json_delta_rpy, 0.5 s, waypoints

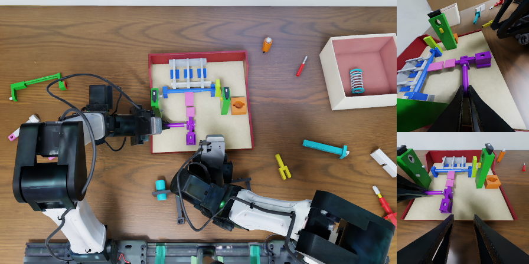R 258 -4 72, 84 2 -54, 3 -100 0, 35. L 334 114 45, 17 -88 -44, -96 -6 -26, 10. Camera 24 27 900, 32 0 -95, 0 -100 0

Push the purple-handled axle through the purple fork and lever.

{"right": {"position": {"x": -0.3, "y": 0.4, "z": -2.3}, "rotation": {"roll": -0.5, "pitch": 0.4, "yaw": 0.0}, "grip": 0.36}, "left": {"position": {"x": 0.5, "y": -5.5, "z": 0.9}, "rotation": {"roll": 0.5, "pitch": 0.2, "yaw": -0.2}, "grip": 0.06}}
